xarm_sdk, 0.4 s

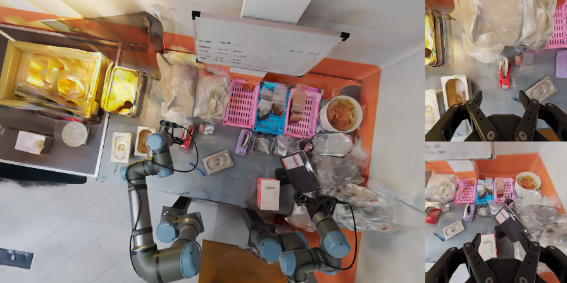R 371 -350 421, 48 2 -88, 0 -100 -2, 88. L 517 337 235, 14 -5 -99, -6 -100 5, 87. Camera 469 109 1449, 5 1 -100, 16 -99 0
right.set_servo_cartesian([370.8, -349.6, 420.5, -178.9, -28.6, -0.4])
right.set_gripper_position(850)
left.set_servo_cartesian([517.4, 337.0, 235.3, 177.4, -8.1, -3.0])
left.set_gripper_position(844)

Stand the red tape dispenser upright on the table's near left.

left.set_servo_cartesian([555.8, 289.9, 125.1, 179.7, 0.0, -6.1])
left.set_gripper_position(850)
